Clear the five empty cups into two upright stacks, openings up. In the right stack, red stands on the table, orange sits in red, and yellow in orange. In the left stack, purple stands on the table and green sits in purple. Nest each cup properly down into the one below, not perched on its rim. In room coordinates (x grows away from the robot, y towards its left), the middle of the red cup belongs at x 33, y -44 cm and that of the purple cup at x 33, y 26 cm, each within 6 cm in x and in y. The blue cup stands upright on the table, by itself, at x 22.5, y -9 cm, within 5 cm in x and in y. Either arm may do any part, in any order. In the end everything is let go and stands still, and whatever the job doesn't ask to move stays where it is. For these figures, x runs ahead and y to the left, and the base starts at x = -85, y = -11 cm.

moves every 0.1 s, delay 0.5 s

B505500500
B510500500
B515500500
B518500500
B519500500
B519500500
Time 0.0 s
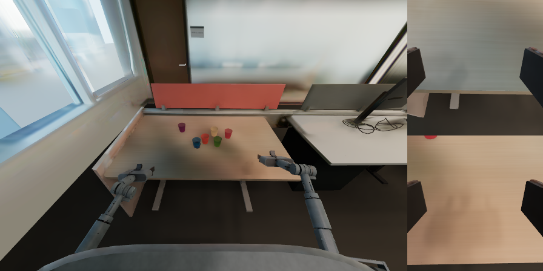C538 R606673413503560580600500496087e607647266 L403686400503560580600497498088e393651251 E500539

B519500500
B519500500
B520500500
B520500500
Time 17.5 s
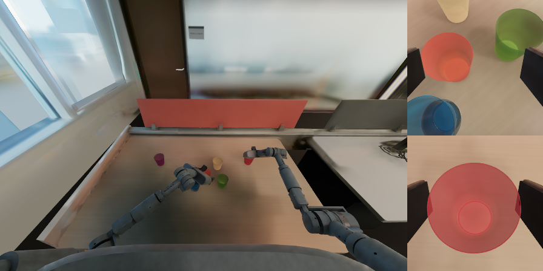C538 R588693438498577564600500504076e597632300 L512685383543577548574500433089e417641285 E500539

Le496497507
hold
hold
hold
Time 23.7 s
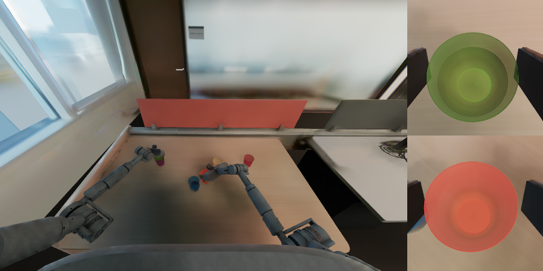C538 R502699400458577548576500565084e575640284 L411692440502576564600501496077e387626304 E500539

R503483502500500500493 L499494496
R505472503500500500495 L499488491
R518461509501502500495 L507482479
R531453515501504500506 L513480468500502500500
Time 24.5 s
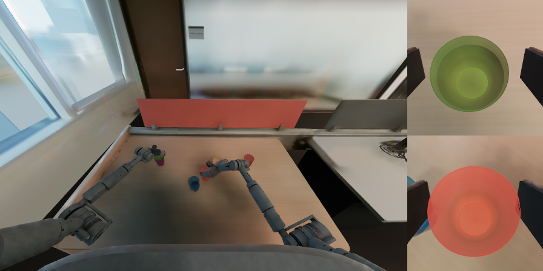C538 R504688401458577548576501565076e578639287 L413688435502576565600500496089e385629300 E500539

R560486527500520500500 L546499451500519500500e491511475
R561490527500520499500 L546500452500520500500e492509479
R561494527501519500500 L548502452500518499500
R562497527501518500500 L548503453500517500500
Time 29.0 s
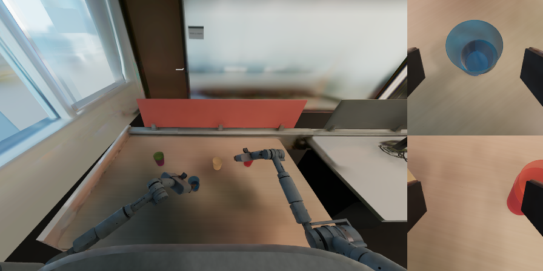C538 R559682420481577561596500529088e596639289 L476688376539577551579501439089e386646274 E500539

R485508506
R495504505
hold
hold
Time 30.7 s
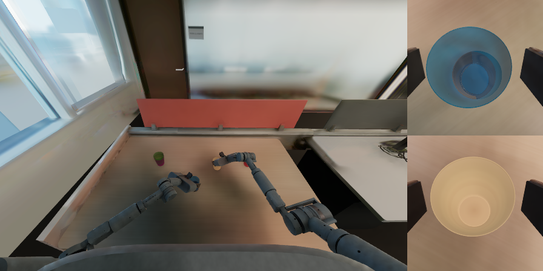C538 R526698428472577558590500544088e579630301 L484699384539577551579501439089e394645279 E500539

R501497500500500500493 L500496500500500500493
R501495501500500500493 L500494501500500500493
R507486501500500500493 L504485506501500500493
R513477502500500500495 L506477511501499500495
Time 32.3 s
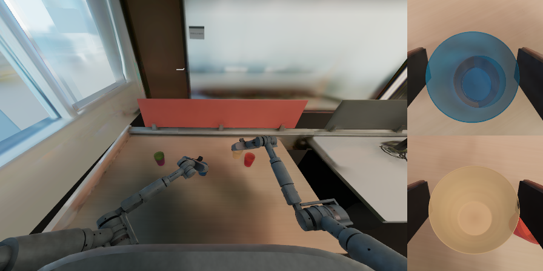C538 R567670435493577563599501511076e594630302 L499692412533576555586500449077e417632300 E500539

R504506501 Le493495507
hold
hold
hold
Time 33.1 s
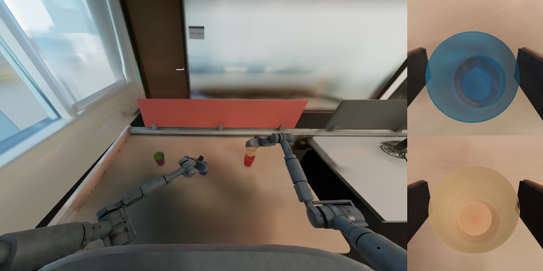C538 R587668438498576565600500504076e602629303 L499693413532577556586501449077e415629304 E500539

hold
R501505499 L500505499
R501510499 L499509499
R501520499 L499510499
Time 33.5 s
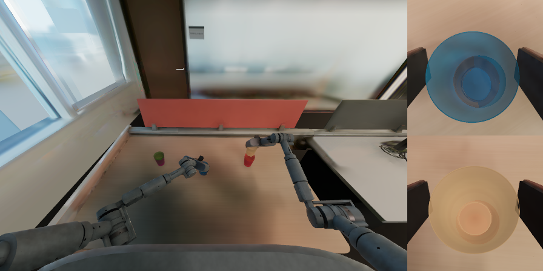C538 R587668438498576565600500504076e602629303 L499693414532577556586501449077e415629304 E500539

R500528499 L500510500
R500531498 L500509500
R500530499 L500507500
R499522499 L500504500500499500514e497497504
R499514499 L500500500500499500512e496496505
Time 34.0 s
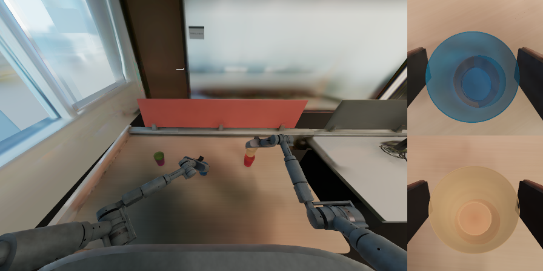C538 R588672439498576565600500503076e602630302 L499696414532576556586501449077e415629304 E500539

R500510500
R500508500
R500504500500500501514 L498495496
R500501500500500501512 L496489492
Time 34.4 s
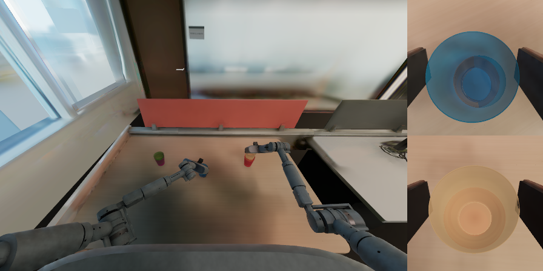C538 R589685438498576565600499503076e602631301 L499699413532576556586500450085e416629304 E500539

L488478486
R500499500 L480470479
R500494495 L471473479
R500489491 L464477482
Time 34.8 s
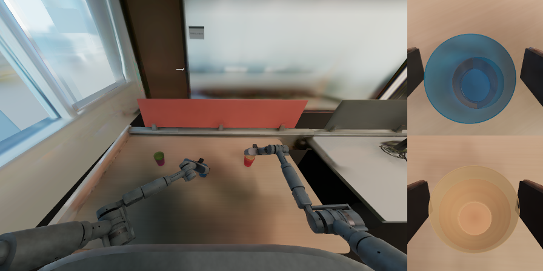C538 R588688438498576565600500503084e601631300 L499697413532576556586501450089e413629304 E500539

R503478482 L472485489e479509486
R508470472 L482493494e491507488
R517472469 L493498496
R523476468
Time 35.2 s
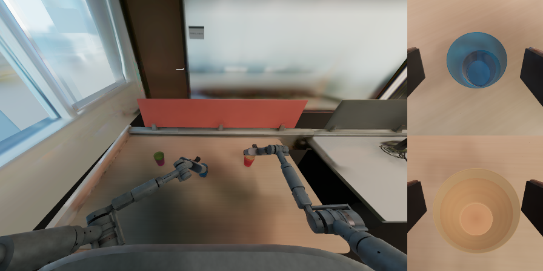C538 R587687437497576565600500504088e602632299 L491686406532576556587500450089e404632300 E500539

R519485477
R513492487
R507497494
R502499499
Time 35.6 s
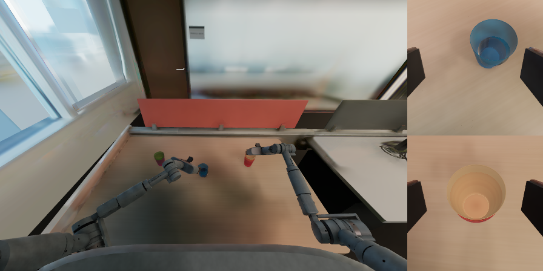C538 R591676427497576565600501504088e606636292 L483682402533576556586500450089e396635296 E500539

hold
hold
hold
hold
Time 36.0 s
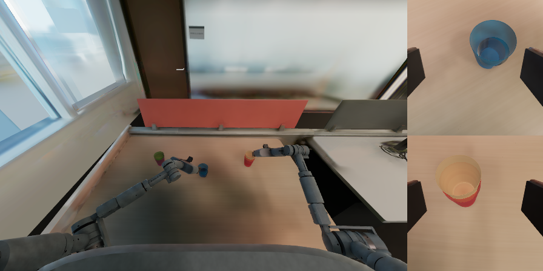C538 R597671420497576565600500504088e611639287 L483682402533576556586500450089e396635296 E500539

hold
hold
hold
hold
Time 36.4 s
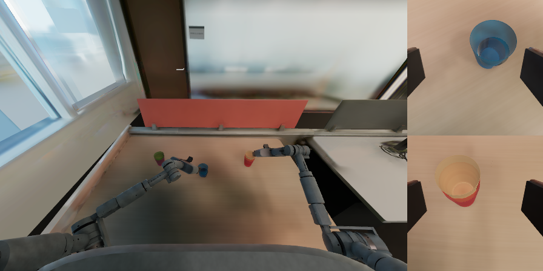C538 R597671420497576565600500504088e611639287 L483682402533576556586500449089e396635296 E500539

hold
hold
hold
hold
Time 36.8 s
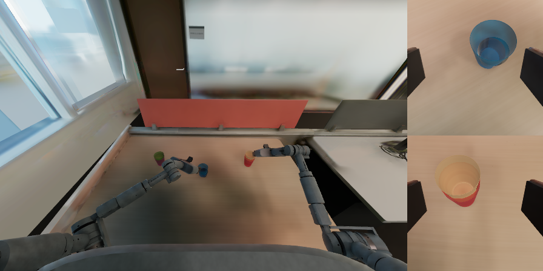C538 R597671420497576565600500504088e611639287 L483682402533576556586500449089e396635296 E500539

done
